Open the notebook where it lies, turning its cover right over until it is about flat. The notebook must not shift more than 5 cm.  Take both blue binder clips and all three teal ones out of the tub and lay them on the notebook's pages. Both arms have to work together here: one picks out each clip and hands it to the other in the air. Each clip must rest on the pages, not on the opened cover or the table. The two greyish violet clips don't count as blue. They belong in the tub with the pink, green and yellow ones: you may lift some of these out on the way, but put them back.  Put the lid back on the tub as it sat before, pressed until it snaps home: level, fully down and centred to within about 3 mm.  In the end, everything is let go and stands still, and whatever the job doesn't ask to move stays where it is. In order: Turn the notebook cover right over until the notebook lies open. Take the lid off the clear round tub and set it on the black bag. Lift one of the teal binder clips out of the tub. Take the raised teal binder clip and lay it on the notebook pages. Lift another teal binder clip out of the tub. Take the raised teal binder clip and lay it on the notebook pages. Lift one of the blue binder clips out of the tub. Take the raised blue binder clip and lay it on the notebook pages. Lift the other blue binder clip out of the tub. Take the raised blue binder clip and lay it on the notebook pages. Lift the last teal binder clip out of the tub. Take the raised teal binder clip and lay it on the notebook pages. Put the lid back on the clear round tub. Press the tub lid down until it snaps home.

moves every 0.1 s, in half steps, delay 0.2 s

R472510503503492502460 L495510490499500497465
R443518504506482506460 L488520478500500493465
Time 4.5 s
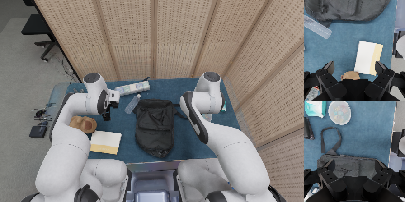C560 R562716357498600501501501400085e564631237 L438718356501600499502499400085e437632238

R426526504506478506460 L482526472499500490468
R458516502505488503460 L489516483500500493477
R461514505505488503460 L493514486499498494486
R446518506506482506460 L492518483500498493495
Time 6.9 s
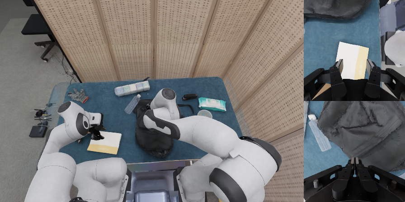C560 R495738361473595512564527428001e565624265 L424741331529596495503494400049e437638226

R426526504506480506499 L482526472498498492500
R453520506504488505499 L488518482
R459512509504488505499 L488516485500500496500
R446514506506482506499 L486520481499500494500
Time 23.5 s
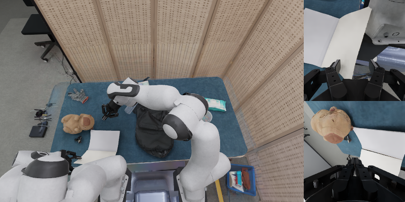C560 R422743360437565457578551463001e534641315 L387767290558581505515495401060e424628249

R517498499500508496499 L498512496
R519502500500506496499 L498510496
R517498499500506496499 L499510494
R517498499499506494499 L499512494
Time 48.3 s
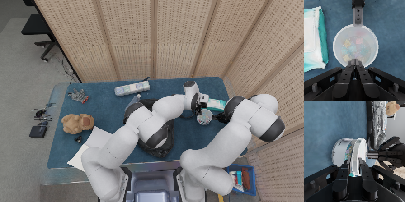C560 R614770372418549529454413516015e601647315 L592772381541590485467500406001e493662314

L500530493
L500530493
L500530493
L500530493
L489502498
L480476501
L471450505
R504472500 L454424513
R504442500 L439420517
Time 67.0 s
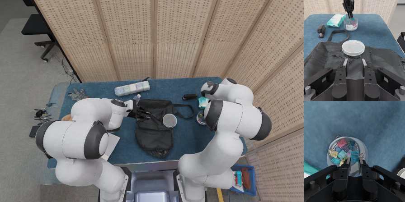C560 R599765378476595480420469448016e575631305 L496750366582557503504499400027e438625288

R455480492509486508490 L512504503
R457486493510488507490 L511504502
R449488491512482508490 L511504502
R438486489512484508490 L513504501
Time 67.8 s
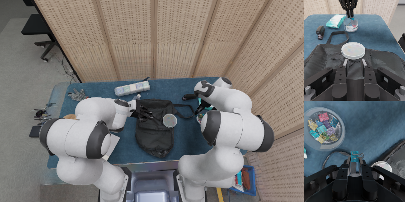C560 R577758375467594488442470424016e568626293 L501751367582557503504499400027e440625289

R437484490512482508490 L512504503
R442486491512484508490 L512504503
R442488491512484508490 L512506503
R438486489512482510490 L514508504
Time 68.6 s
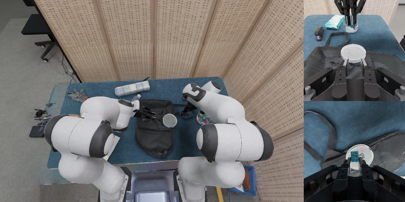C560 R552754372458590494467478408016e563624283 L505752367582557503504499400027e442626291

R442486491513486509490 L515508503
R439486491513482509490 L513508501
R440486490512484508490 L511508502
R440486490511484509490 L511506505
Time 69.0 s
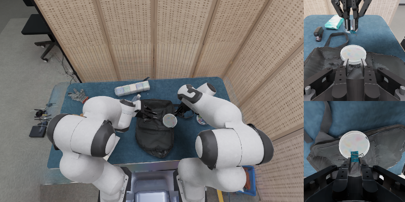C560 R539752371452588497480486403016e561624279 L508753367582557503504499400027e444626292

R444488490512482510490 L512506503
R444488490511484509490 L513506501
R467490495507492504490 L508506503
R477490495505494503490 L507506504
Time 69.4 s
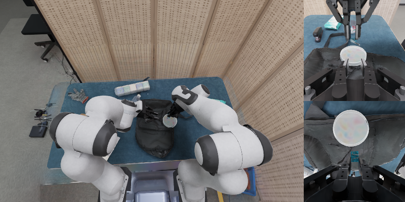C560 R526750369447585497494492401016e560624277 L510754367582557503504499400027e445626293

R476492494505492503490 L507506504
R469492492505492503490 L508504503
R474492495505494503490 L506504502
R483492496505494503490 L504504500
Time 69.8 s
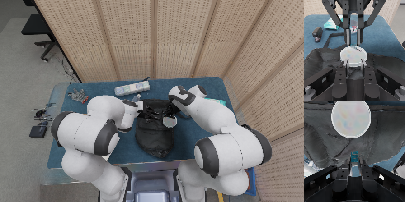C560 R521749368445584497499496400016e560624276 L511754367582557503504499400027e445626294

R486494496503494502490 L504504500
R486494496503496502490 L506504502
R483492496503496502490 L505504503
R485492497503496502490 L505504503
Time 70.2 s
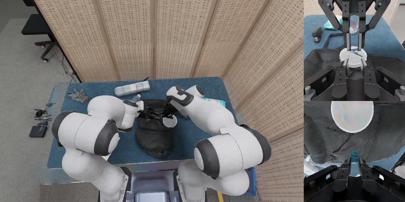C560 R518748368444583497503498400016e559624276 L511755367582557503504499400027e446627294

R491494496 L503504502
R496496500 L502504501
L502504501
hold
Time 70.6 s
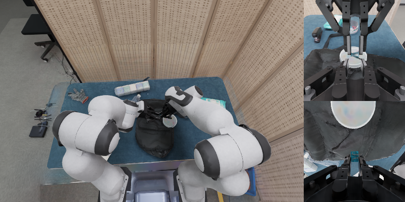C560 R516748367443582497504500400016e559624276 L512755367582557503504499400027e446627294

hold
hold
hold
hold
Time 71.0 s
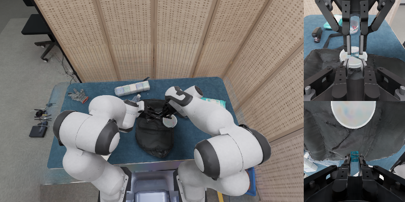C560 R516747367443582497504500400016e559624276 L512755367582557503504499400027e446627295

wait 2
L506498502
L512498500
L514498500
L514498500
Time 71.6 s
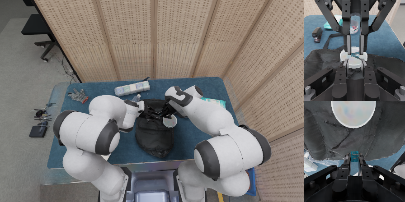C560 R516747367443582497504500400016e559624276 L513755368583556503504500400027e447627295

L512492500
L509490501
L507488500
L507486500
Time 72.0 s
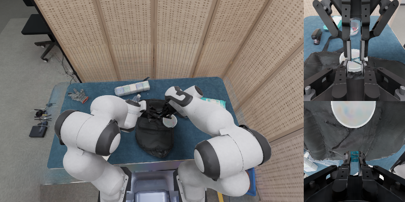C560 R516747367443582497504500400016e559624275 L515754368582556503504500400027e447627294

L506488499
L500500500
hold
hold
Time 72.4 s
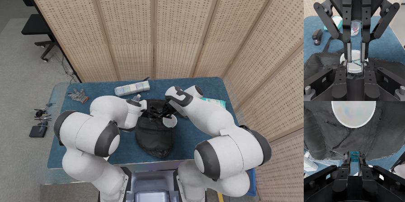C560 R516747367443582498504500400016e559624275 L516753368582557503504500400027e447627294

hold
hold
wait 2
L501498498500500500473
L501498498500500500473
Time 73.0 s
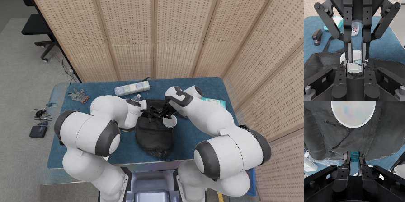C560 R516747367443582497504500400016e559624275 L515754368582557503504500400027e447627294

L501498498500500500476
L501498498500500500478
L501498498500500500478
L501498498500500500478
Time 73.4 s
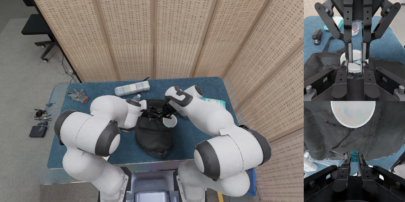C560 R516747367443582497504500400016e559624275 L515754368582557503504499400023e447627294

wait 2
L501500498500500500514
L500500500500500500512
L500500500500500500512
L498502499500500500505
hold
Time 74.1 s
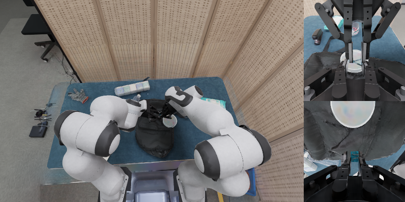C560 R516747367443582497504499400016e559624275 L515754368582557503504500400034e447627294

hold
hold
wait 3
L499502502500500500466
L499502502500500500466
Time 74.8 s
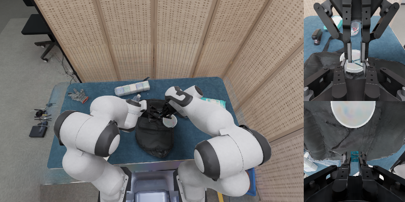C560 R516747367443582497504500400016e559624275 L515754368582557503504500400034e447627294

L499502502500500500469
L501500498500500500477
L501500498500500500478
L501502498500500500478
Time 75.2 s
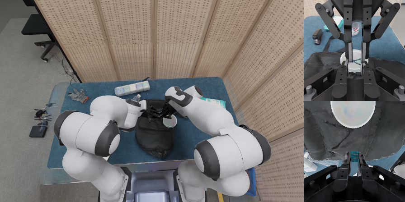C560 R516747367443582497504500400016e559624276 L515754368582557504505500400023e447627294

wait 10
L500502500500500500514
L498504499500500500507
L498504496500500500507
L497502498
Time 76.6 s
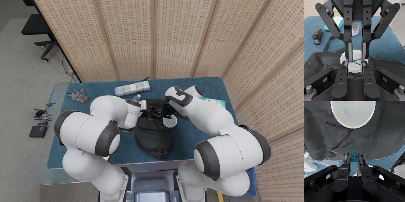C560 R516747368443582498504500400016e559624276 L515754368582557503504500400029e447627294

R499502494 L496498502
L496498502
L497498505
L497498505
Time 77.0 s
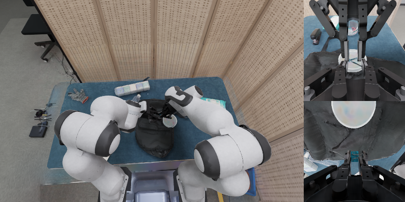C560 R516747367443582497504500400016e559624276 L515754366582557503504499400029e447627294

L497498505
L498498503
hold
hold
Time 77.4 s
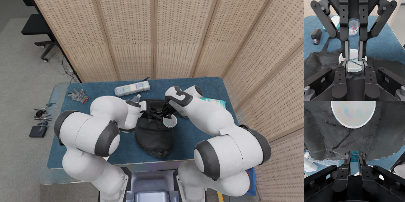C560 R516747367443582497504500400016e559624276 L515754367582557504505500400029e447627294

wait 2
L500500500500500500471
L500500500500500500471
L500500500500500500474
L500500500500502500483
L500500500500502500484
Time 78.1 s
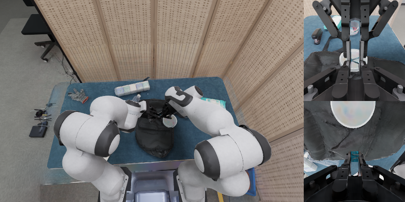C560 R516747367443582497504500400016e559624275 L515754367582557504505500400016e447627294

L500500500500500500484
L501500498499500502484
hold
hold
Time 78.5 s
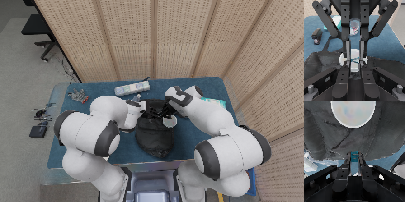C560 R516747367443582497504500400016e559624275 L515754367582557504504500400016e447627294

hold
hold
hold
hold
hold
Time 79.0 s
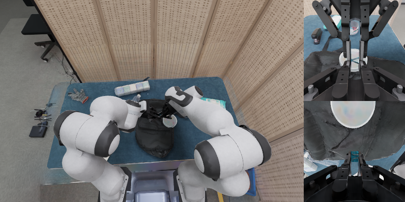C560 R516747367443582497504500400016e559624275 L515754367582557503504500400016e447627294

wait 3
R500500500500500500521
R500500500500500500521
R500500500500500500520
R501500498499500502512 L496502502
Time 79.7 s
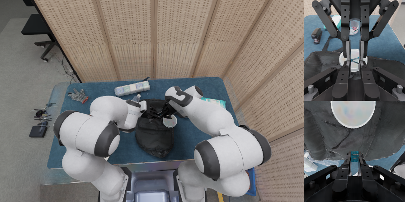C560 R516747367443582498504500400025e559624275 L515754367582557503504499400016e447627294

L495502504
hold
hold
hold
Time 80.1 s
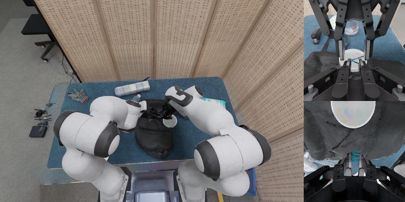C560 R516747367443582497504500400037e559624275 L515754367582557503504499400016e447627294

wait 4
R525486502500500496500
R552472505500500493500
R563464505499500490500
R562492504499500487500 L473490497499500502490
R559526505500500481500 L445482493500500504490
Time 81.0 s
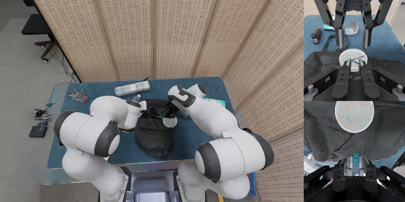C560 R524743368446584498504500400037e560623273 L515754367582558503504500400016e446626292

R564540508500500478500 L427472488498500506490
R541522507500500486500 L458480487
R540518509501500487500 L464498486498502511490
R551524509502500482500 L450510485498502518490
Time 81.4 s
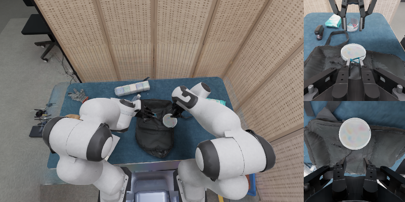C560 R536748370456590498504499400037e561623274 L504750366580560503505499400016e440625288

R570538510500500478500 L427506481496500521490
R542522506499500487500 L455496485498500511490
R538518508501500487500 L458502484500502512490
R549524508502500482500 L449508483498502518490
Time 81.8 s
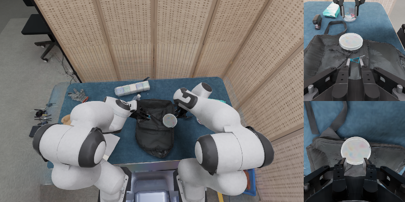C560 R546754371466594498505499400037e561624278 L493752363573568501504498400016e436624282

R568536509501502477500 L428506479496500521490
R543524507500500486500 L457498486498500511490
R540518509501500487500 L458504487498500511490
R548522510501500484500 L448508485497502515490
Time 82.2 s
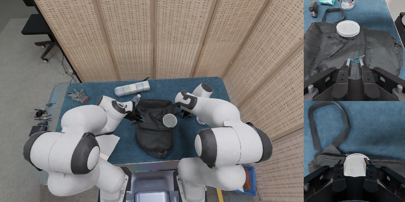C560 R556759373478597499505500400037e562624283 L482753360565576500503497400016e432624277

R569536511500502478500 L427508481499500521490
R542526508500500486500 L455498488500500512490
R538518511501500487500 L459502486499500513490
R551522509502500482500 L447506487496502517490
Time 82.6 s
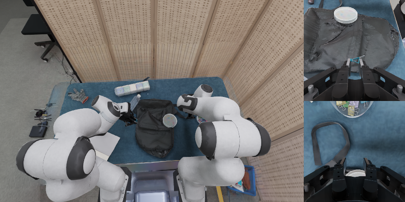C560 R567765374489599499505499400037e563625288 L471755357557582498503496400016e430624272

R570536510501500477500 L427508481497500519490
R543526507500500486500 L457500486500500512490
R512504508 L461502487499502513490
R497490505 L448506485498502518490e513500480
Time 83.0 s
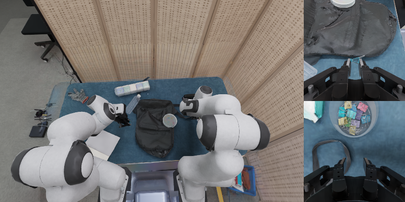C560 R576770375499600499505499400037e565626293 L460756355548587496503494400016e429624268

R497494501 L425508483499500521490
L458502484500500512490
L463500488500500512490
L449504486496500517490
